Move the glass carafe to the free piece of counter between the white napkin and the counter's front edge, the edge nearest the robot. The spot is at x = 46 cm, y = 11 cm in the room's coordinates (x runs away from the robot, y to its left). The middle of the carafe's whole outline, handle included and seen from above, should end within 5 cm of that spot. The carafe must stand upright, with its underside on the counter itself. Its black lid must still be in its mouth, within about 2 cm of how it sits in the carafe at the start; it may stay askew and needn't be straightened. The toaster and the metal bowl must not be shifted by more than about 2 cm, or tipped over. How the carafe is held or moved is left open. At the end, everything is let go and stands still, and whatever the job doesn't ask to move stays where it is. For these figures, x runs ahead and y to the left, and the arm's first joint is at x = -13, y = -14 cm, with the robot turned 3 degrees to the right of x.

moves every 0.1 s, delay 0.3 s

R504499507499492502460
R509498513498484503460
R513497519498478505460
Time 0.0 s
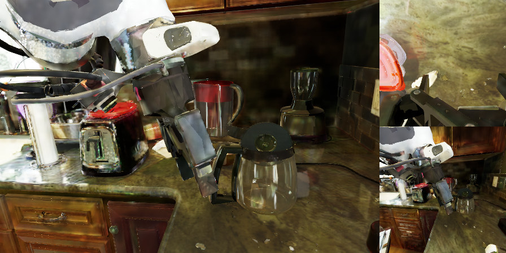C516 R503544327528595484470524592088e379444297

R517496522498475506460
R519497523498473507463
R519497524498473507473
R518497524498473508483
R518497524498473508492
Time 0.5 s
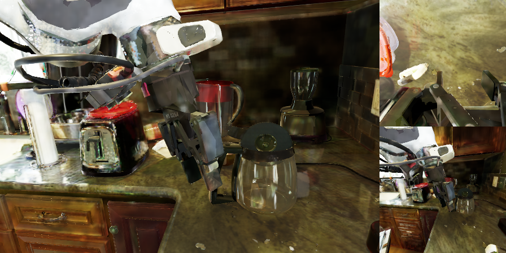C516 R506543332527595487448526582045e383443297

R517496524498473508500
R517496523497473508500
R517496523497473508500
R517496523497473508500
R517496523497473509500
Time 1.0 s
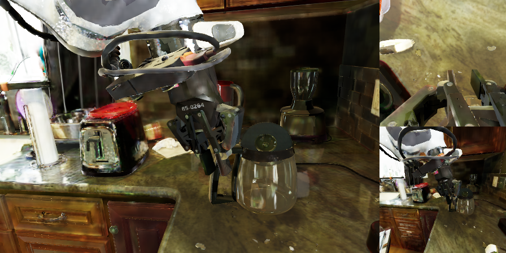C516 R511543341524597493422523558027e393442298

R517496523497473509500
R517496524497473508500
R517496524497472508500
R517496524497472508500
R517495524497473508500
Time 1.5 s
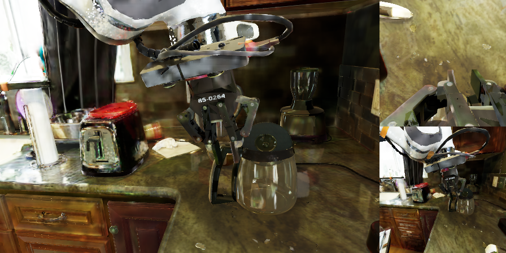C516 R516542348519598496407519531027e401441301

R518495524497473508500
R518495524497473508500
R518496524497473508500
R519496524498473508500
R519496524498473508500
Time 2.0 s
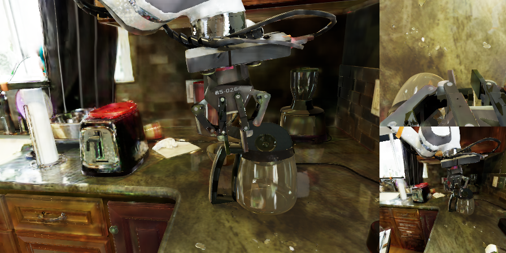C516 R521541356513599497401512497027e410442306

R519496524498473508500
R518495524497472508500
R518495525497472508500
R518495526497473508500
R518495526498473508500
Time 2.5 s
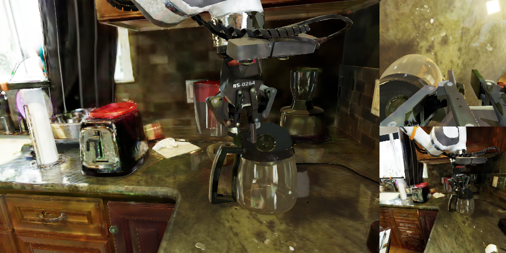C516 R527540365505600496408503461027e419444314

R518496527498473508500
R518496527498473508500
R514496521499480506500
R513496520499482506500
R511496517499483506500
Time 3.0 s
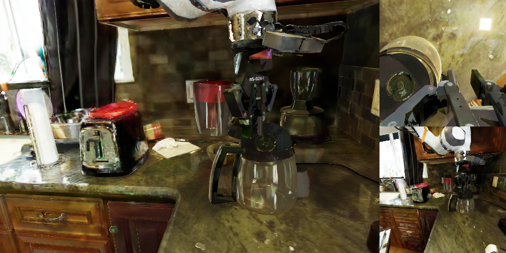C516 R532538372500600492426494433027e428448321

R511496517500483506500
R509496513500488505500
R508497512500489504500
R507497511500490504500
R507497511500489504500
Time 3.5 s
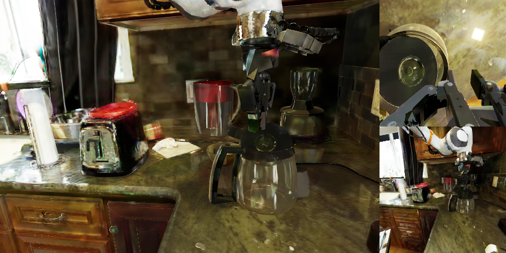C516 R535538378497599489442489419027e434452327

R507497510500489504500
R507497510500489504500
R506497507500492504500
R505497505500494503500
R504497503500497502500
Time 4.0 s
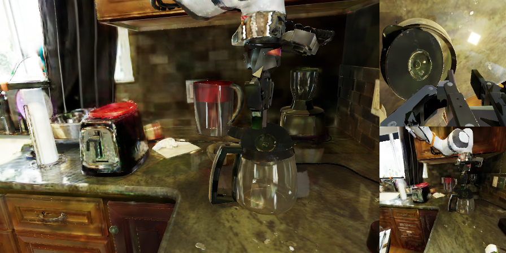C516 R537538381496599487453487413027e437455330

R503497502501498502500
R501497501
R501498501
R501498501
hold
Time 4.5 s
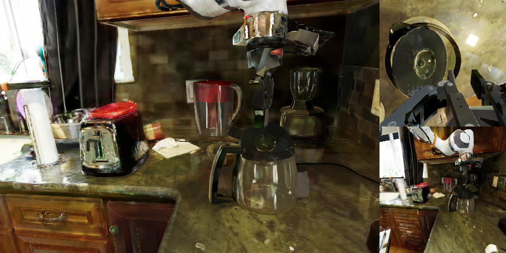C516 R538537382495599487456486411027e439457331

R500500502
R499501502
hold
hold
hold
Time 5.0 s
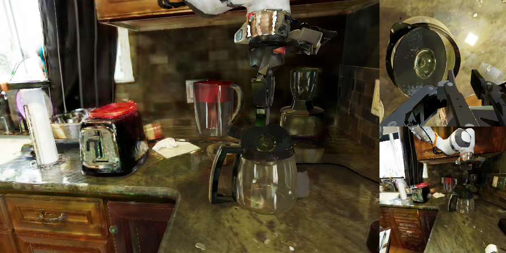C516 R539537382494599487457486411027e440457331

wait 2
R499508496
R498516493
R496529489
R496539488
R496544490
R496543491
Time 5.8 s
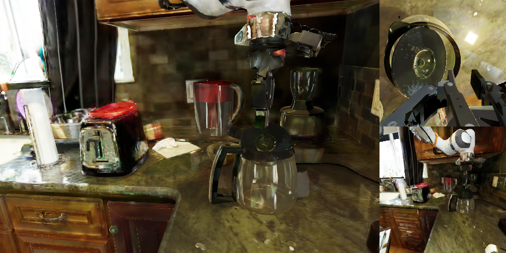C516 R538539381492599487457485411027e440457331

R496536494
R497528496
R498519497
R499512498
R499507499501499497472
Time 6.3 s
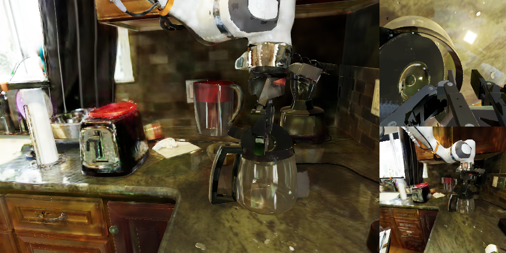C516 R537554378491599487457484411027e441458331

R500504500501499498472
R500503500501499498476
R500503499501499498486
R500503499501500498490
R499502499501500498490
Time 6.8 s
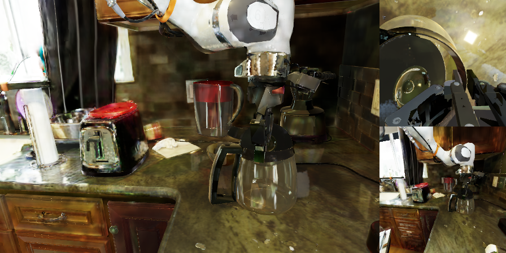C516 R537556378492599487457484411012e441458331

R499502499500500498490
R498503499
R498495499
R499487499
R499475499
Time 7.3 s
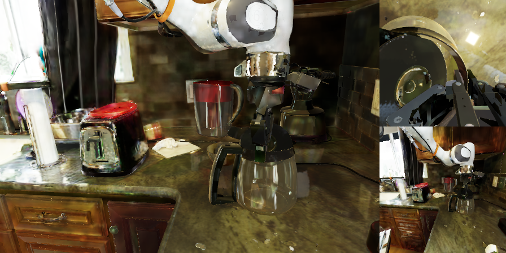C516 R537556378493599488457486411010e441457330

R499463499
R499463498
R500466497
R500473497
R500479497
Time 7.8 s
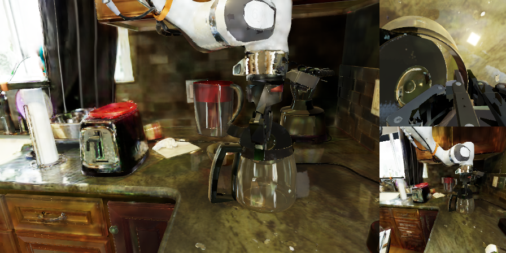C516 R537554378494599489457487411010e440457330

R501482497
R501483497
R501484497
R500489498
R500494499
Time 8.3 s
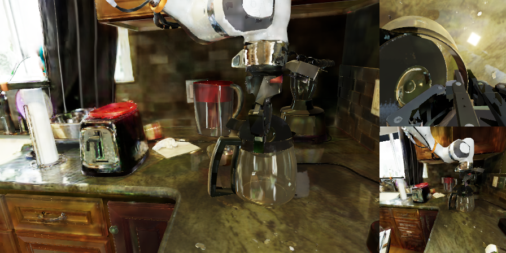C516 R537550378494599488457487411010e439456329

hold
hold
R499503500
R500503500
R500503500
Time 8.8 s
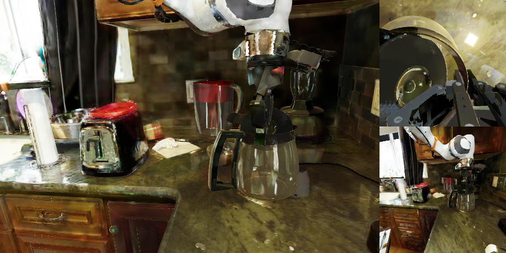C516 R537546378494599487457486411010e439455329

R500503500
R500503500
R500502500
hold
hold
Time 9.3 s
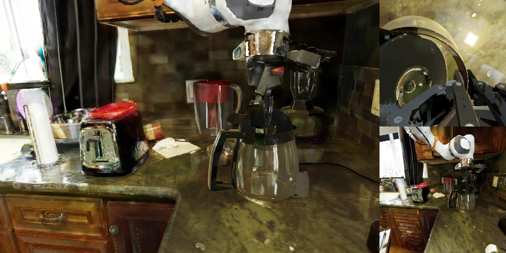C516 R537546378494599487457486411010e439455329

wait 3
R489492506501505500490
R478483512501511500490
R467477518501516500490
R458472521501518500490
R459474519501516501490
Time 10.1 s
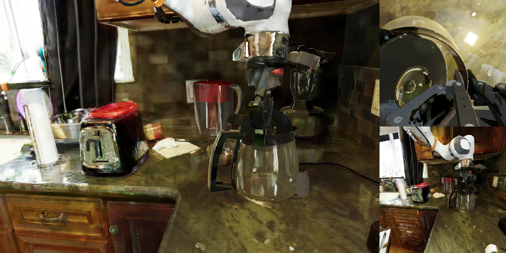C516 R536546379493599487453485413010e438455329

R457478520501517501490
R455483521502520501490
R462489517502517502490
R460492519502518502490
R458494522502519502490
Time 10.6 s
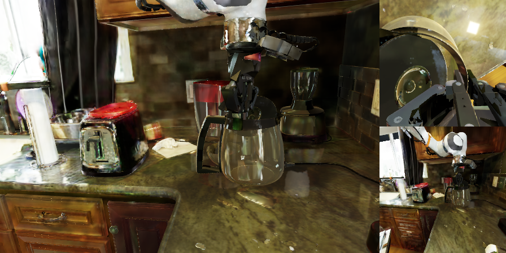C516 R524538387492599487435486425010e432452328

R465495518502516502490
R462496522503517501490
R461496524503519501490
R468496520503516501490
R467496524503518500490
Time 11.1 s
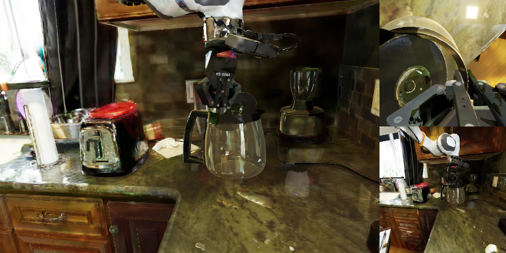C516 R513537393490599489422485439010e428450327

R466496528503520500490
R472497523504516500490
R470497527504517500490
R469497530504520499490
R475497524504517499490
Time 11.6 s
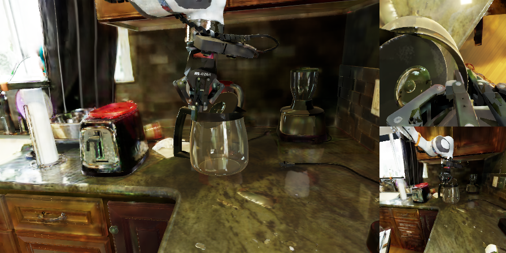C516 R501537402487599491410484460010e424448327

R473497528504518499490
R471497531504520500490
R477497525503516500490
R474497528503517500490
R473497532503520500490
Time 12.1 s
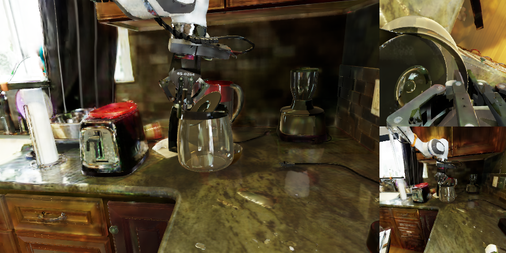C516 R492537411486599494404485478010e422448327

R479497526504516500490
R477499530504518500490
R476502533503520500490
R481502527503516500490
R480508531503517500490
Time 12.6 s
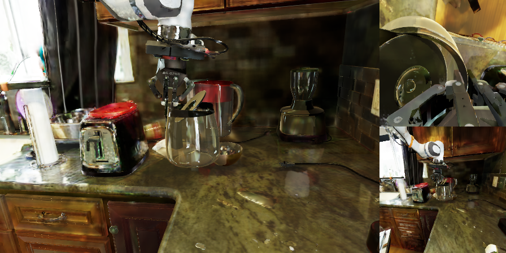C516 R483537421486599497401486501010e420448329

R480514534503519500490
R484514530503517501490
R484522527503512501490
R486526524503508501490
R487528521503506501490
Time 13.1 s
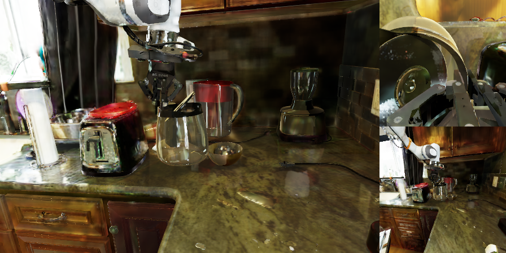C516 R476539430487599500403487520010e419448331

R487526519502504501490
R491517515502503501490
R494514512502502501490
R497512509503502500490
R498512507503502500490
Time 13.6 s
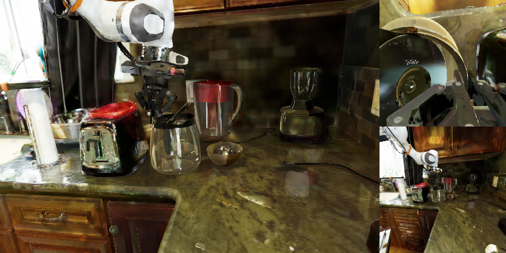C516 R471548436487599502405487528010e420450334

R498512506503502500490
R497511506
R497510507
R497510507
R497509507
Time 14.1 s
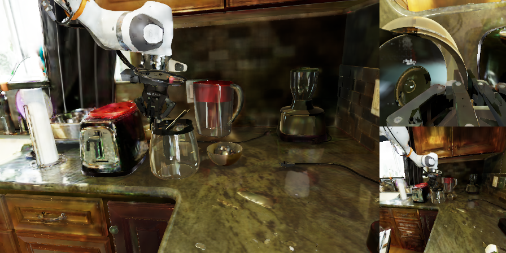C516 R470553438487599502405487529010e421451336

R497507506
R497504506
R498502506
R498501505
R498501505
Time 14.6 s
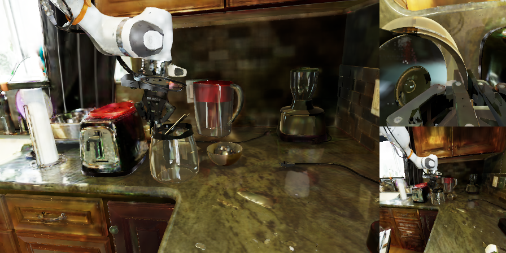C516 R469556438487599502405487529010e422451337

R498501504
R499501502
hold
hold
hold
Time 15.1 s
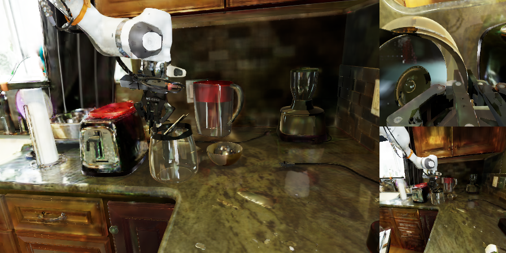C516 R469556440487599504405486530010e422451337

hold
hold
hold
R500500499499499501517
R500500499499499501517
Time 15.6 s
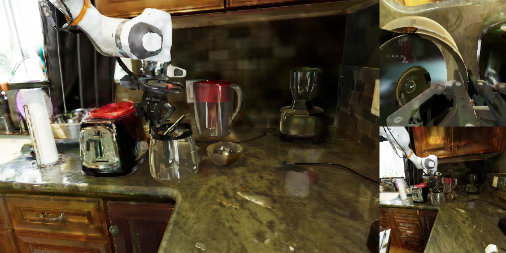C516 R469556440487599505406486530010e421451337

R500499499499499501517
R500499499499499501507
R501489499
R502478498
R504460497
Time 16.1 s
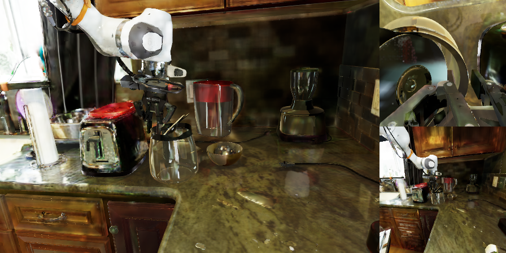C516 R469556440487599505406486530028e421451337

R505445495
R503438492499499501540
R501438489498499501540
R498451487498499501540
R496463488498500501540
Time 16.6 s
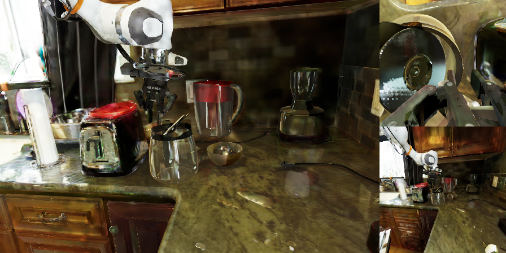C516 R471543440488599506406486530030e420450334

R497481490497500501539
R499493493497500502529
R500500495497500502520
R501502496497500502511
R501502497497500502500
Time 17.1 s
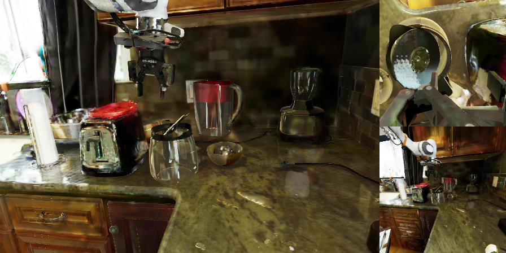C516 R470528437488599507405487529072e417447330

R501502497497500502500
R501502499
R501502502
R501502503
R500501503
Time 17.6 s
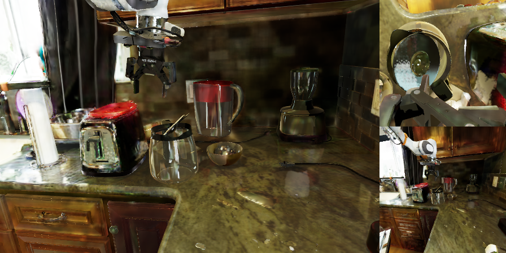C516 R470528436487599505405486529088e417447330

hold
hold
hold
hold
hold
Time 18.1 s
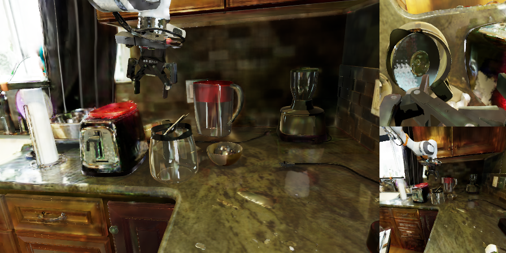C516 R470529437486599504405485529088e418448331

hold
hold
hold
hold
hold
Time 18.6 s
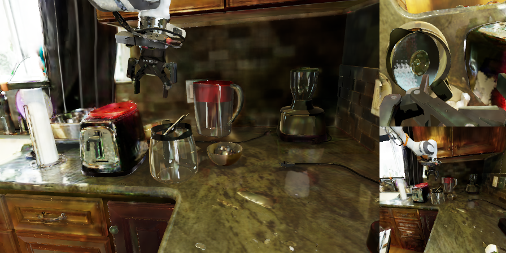C516 R470528437486599504405485529088e418448331

hold
hold
hold
hold
hold
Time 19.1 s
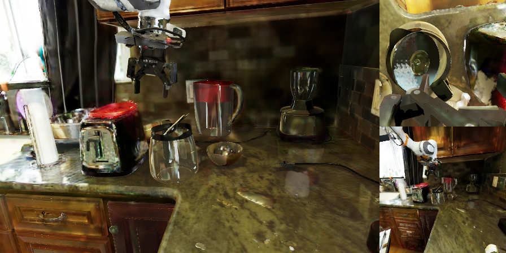C516 R470528437486599504406485529088e418448331

hold
hold
hold
hold
hold
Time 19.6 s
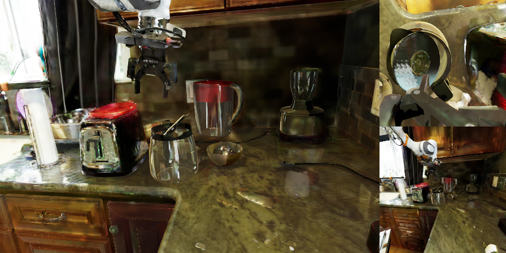C516 R470529437486599504406486529088e418448331

done
